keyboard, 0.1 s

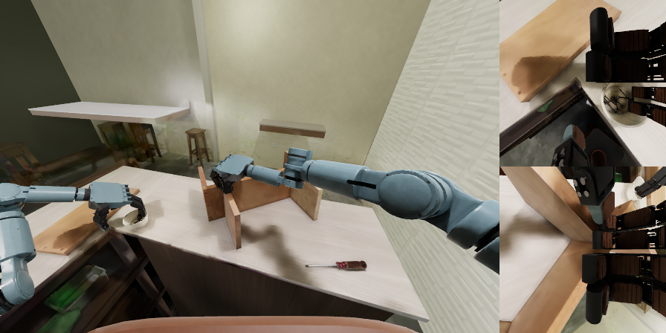R -102 386 489, -2 100 0, 53 1 -85, 0, tips -73 -89 89, -67 -95 101, -41 -92 86, -14 -82 62, 5 -92 53. L -510 488 429, -42 88 -22, 38 39 84, 97, tips -78 62 116, -96 168 113, -74 186 108, -12 82 60, 8 92 54. Base. Camera 561, 0 50 86, 100 0 0

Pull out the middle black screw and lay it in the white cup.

L> a1 r1 z2
